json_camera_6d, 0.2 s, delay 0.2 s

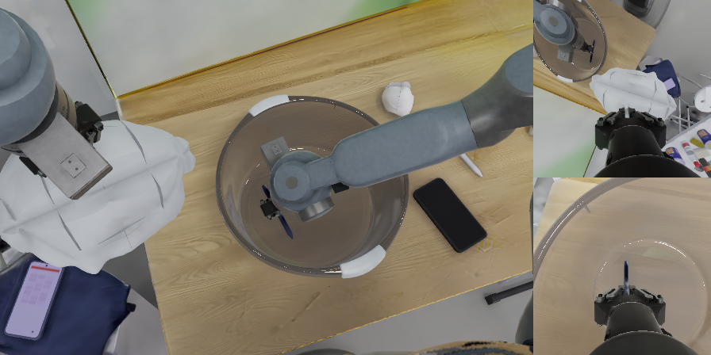R 23 69 988, -10 22 97, 89 -41 19, 11. L -241 -28 606, -15 14 98, -71 68 -20, 10. Camera 948, 0 -42 -91
{"right": {"position": [0.023, 0.069, 0.988], "rotation": [-0.439, -0.885, 0.156, 0.893, -0.409, 0.189], "gripper": 0.011}, "left": {"position": [-0.241, -0.028, 0.606], "rotation": [0.691, 0.723, 0.002, -0.708, 0.677, -0.201], "gripper": 0.010}}

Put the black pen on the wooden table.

{"right": {"position": [0.035, 0.019, 0.894], "rotation": [-0.437, -0.888, 0.145, 0.892, -0.407, 0.194], "gripper": 0.000}, "left": {"position": [-0.241, -0.028, 0.606], "rotation": [0.691, 0.723, 0.000, -0.708, 0.677, -0.202], "gripper": 0.000}}
